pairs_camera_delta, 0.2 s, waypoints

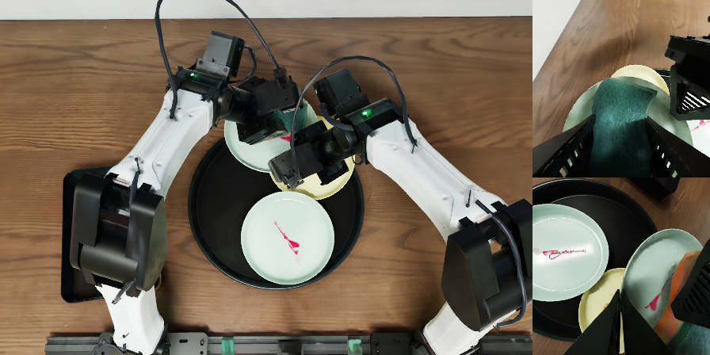R 55 -22 829, -49 25 83, -48 -88 -2, 3. L 26 -110 832, 67 10 73, 17 94 -29, 53. Camera 894, -1 -34 -94

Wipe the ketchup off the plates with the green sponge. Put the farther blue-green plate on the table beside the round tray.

R: grip=-3 | L: position x=-13 y=+19 z=+40 rotation rx=-2.3 ry=-4.8 rz=+0.0 grip=-40
